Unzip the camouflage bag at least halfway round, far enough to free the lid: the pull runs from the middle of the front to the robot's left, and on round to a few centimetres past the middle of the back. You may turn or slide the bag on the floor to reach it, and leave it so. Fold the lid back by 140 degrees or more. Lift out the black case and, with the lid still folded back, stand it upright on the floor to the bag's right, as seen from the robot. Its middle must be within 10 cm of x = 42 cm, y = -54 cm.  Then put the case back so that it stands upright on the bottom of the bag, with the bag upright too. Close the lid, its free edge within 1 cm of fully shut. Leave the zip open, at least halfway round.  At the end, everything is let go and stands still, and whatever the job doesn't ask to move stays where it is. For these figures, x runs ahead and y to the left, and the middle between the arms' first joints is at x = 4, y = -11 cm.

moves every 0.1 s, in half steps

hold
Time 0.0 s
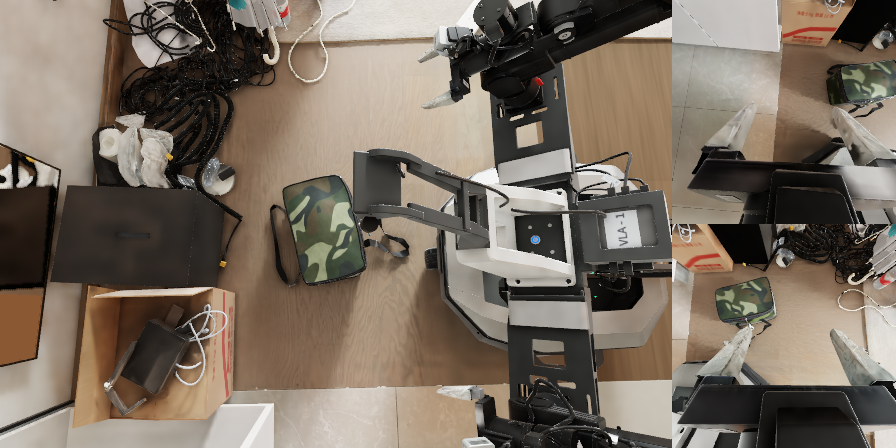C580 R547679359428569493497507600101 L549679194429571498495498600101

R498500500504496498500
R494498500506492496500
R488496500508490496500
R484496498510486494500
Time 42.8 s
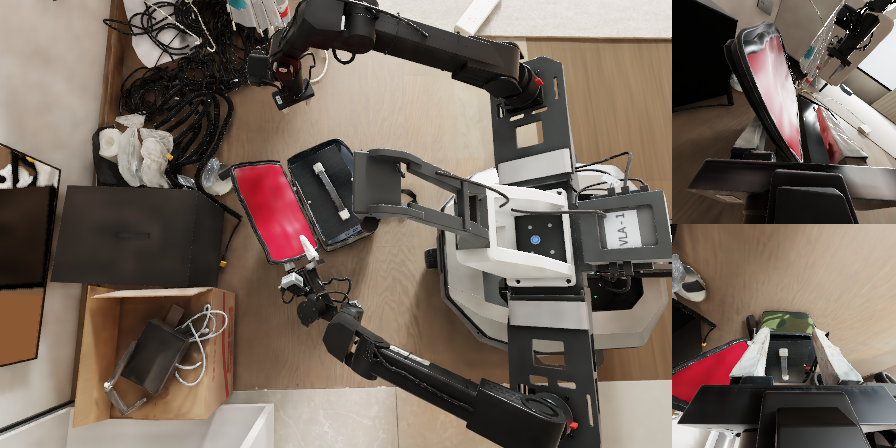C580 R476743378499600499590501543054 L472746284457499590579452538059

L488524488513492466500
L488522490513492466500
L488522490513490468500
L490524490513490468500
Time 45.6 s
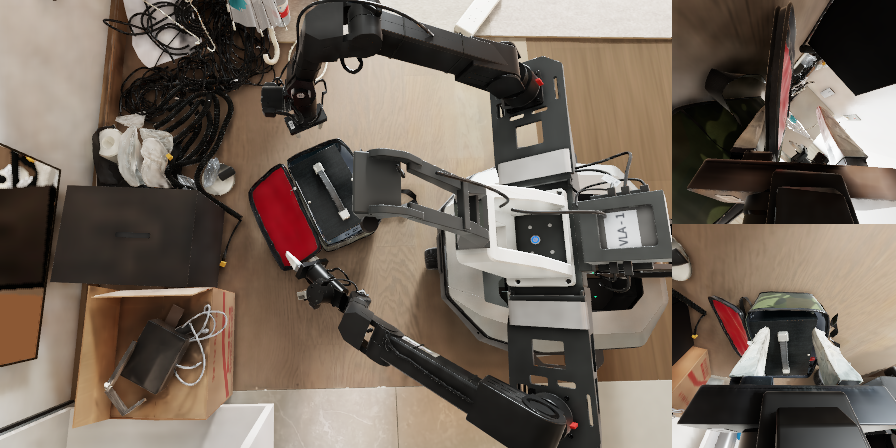C580 R485745361499600500591501541054 L472778282434537565436427476059

R534502417 L508512508508490480500
R534502417 L508512508508490478500
R536504417 L510512508508488478500
R536504417 L510510508508488480500
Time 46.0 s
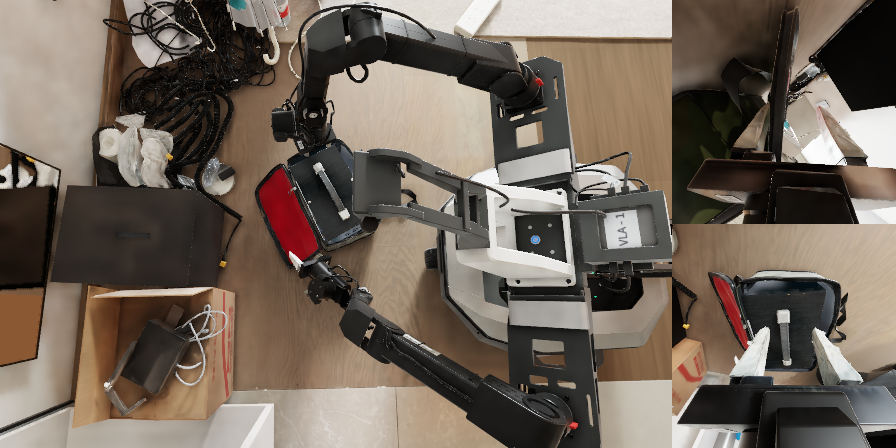C580 R490746349498600500591501541054 L474781283435543562428438468059

R534504421 L510508510508490482500
R525502443 L508506506504494488500
R521502454 L506504504504494490500
R519504460 L506506502504494488500
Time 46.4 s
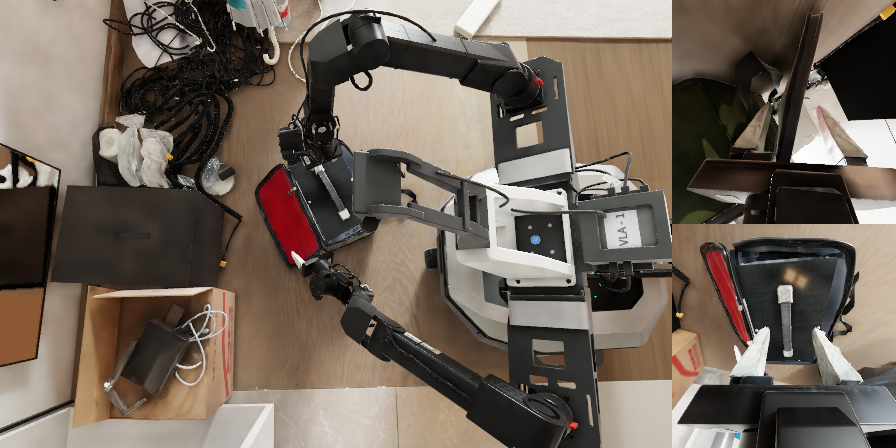C580 R494746339498600499591502541054 L476783284436547560424447461059

R519504460 L506504504504496490500
R519504466 L504502504502496492500
R517506472 L500500504502496494500
R516504478 L500498504502498496500
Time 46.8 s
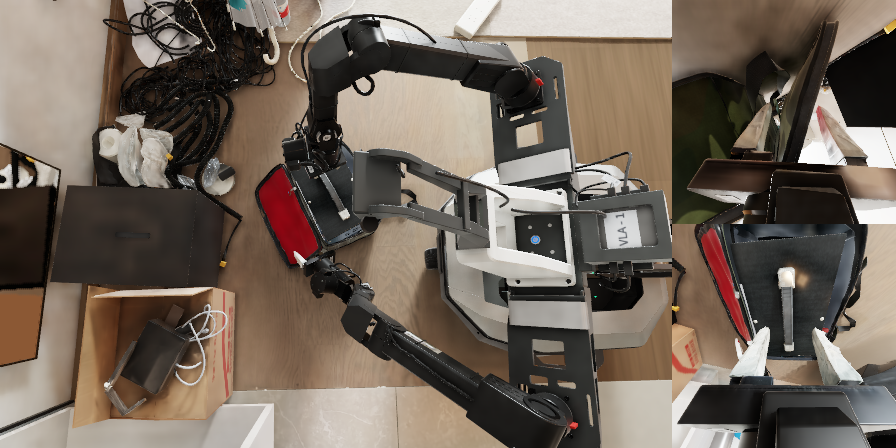C580 R496746333497600499591503542054 L477785285438551559422453458059

R514504480 L500498502502498496500
R514504482 L500498500502496496500
R512504482 L498498502502496496500
R514504482 L500498502
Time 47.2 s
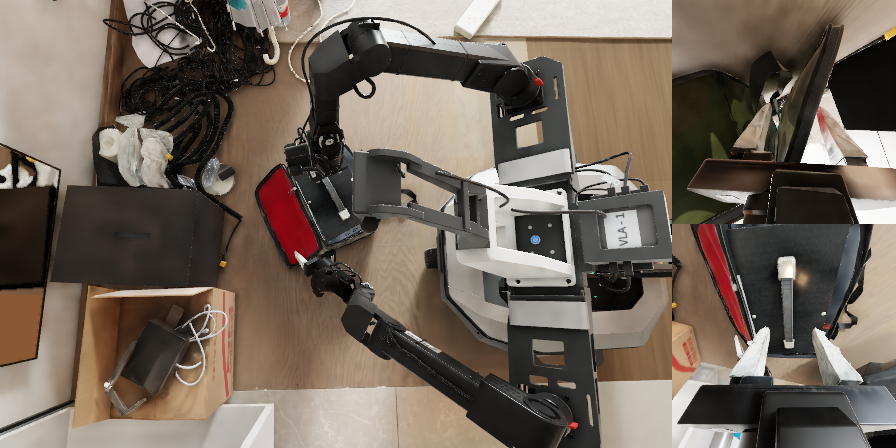C580 R497746330498600499591503542054 L478785285438552559422457456059

R510504488
R508504492
R506504496 L496498500
R504504498 L496498500
R504502498
R504502498
R504502498
R504502498
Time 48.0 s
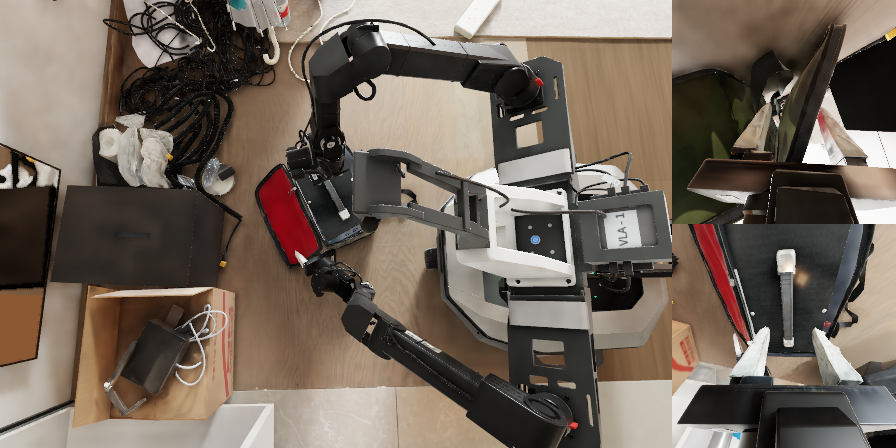C580 R498747329498600499591502542054 L478785285438552559421457455059

hold
hold
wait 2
R502530494500498500500
R504552488500496500500
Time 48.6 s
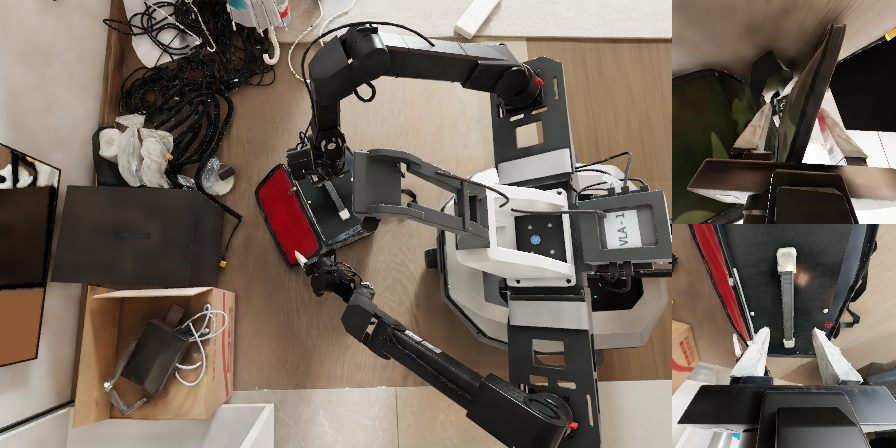C580 R499749328498600499591503542054 L478785285438552559421457455059

R512564488502494498500
R512548492502494496500
R506540496
R502536498
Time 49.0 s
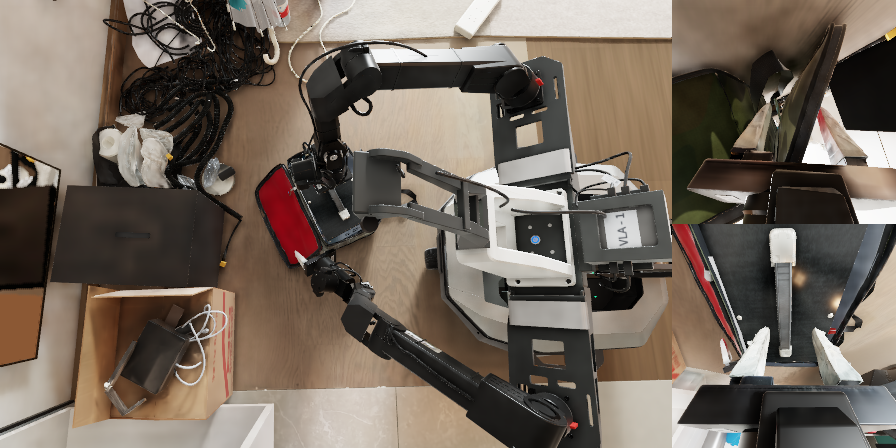C580 R501757326500600500589500545054 L478785285438552559421457455059

R500534498
R502530500
R502520500
R500514502
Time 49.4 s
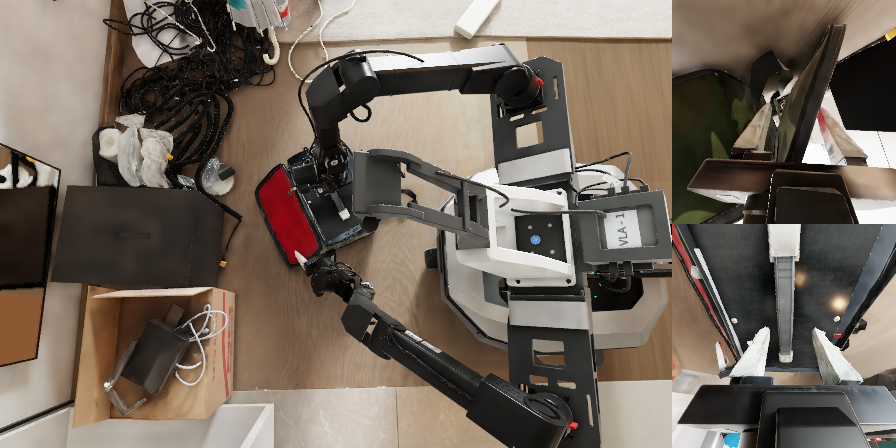C580 R501761325500600500589500545054 L478785285438552559421457455059

R496514502
R494516504
R496518504
R496520506
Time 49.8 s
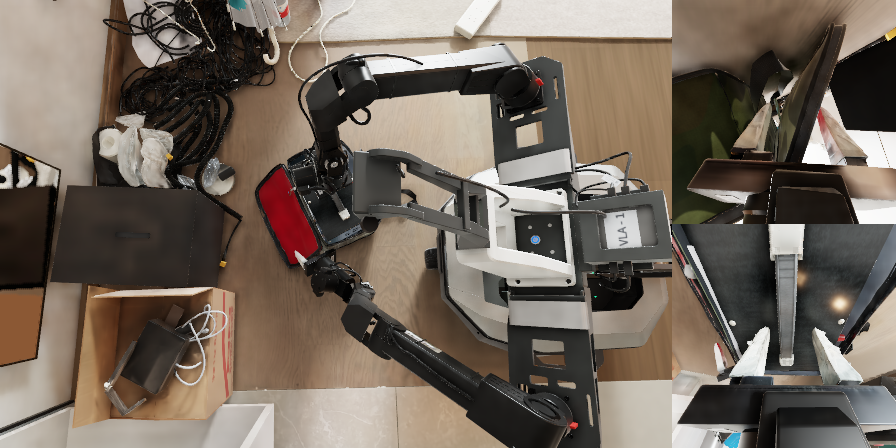C580 R501764324500600499589501545054 L478785285438552559421457455059

R496514506500498502460
R498508506500498500460
R498502506500500500460
R498500506500500500477
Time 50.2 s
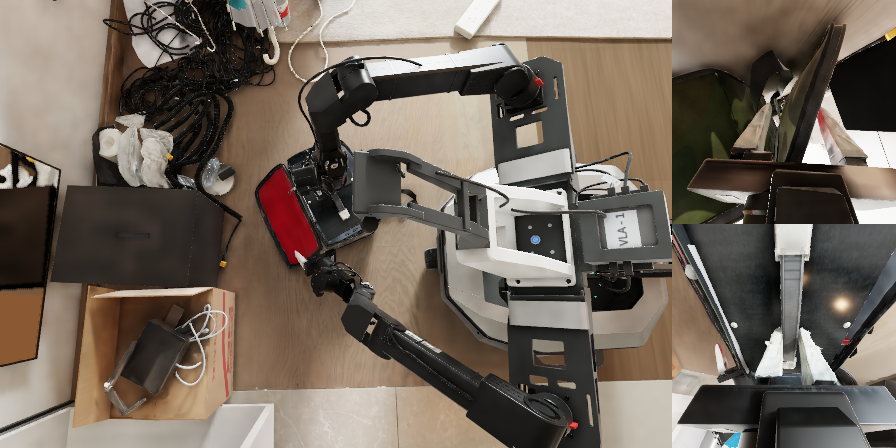C580 R500765324498600499589502546019 L478785285438552559421457455059

R498500508500500500481
R496500508500500500481
R496500508500500500481
R496500508
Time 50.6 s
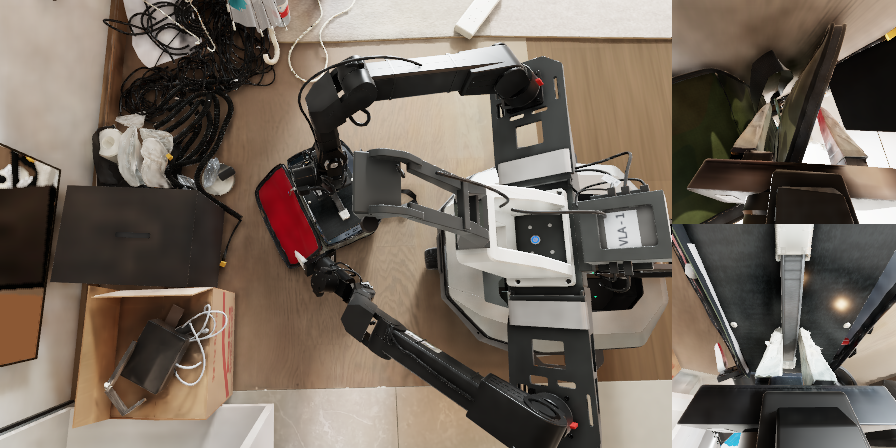C580 R500765324498600498589502546019 L478785285438552559421457455059

R498502506
R498502506
R498502506
R498500506
R498500506
R500500506
R500502504
R498502504
R498500504
R500500504
R500500504
R498500504
R498500504
hold
R500498504
R500496504
R500492502
R500492502
R500490502
R500486502
R500486502
R500488502
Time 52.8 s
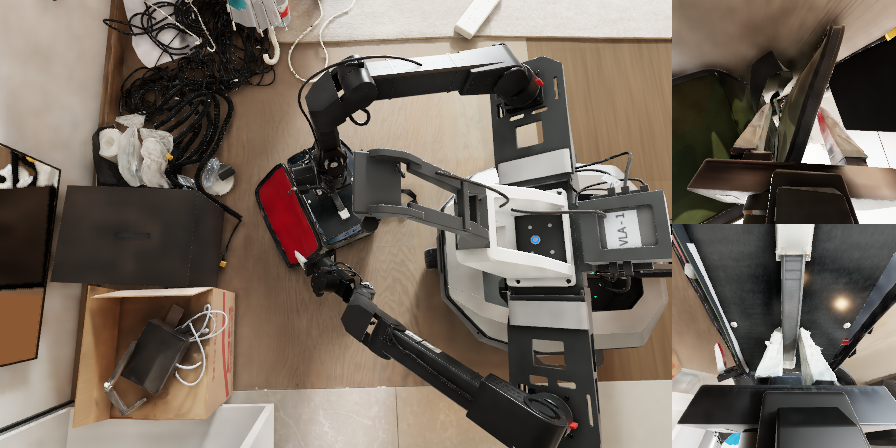C580 R500765324499600498589502546019 L478785285438552559421457455059

R500488500
R500488500
R500488500
R500488500
R500488500
R500488500
R500488500
R500488500
R500488500
R500488500
R500488498
R500484498
R498480500
R500468500
R498458498
R496440492
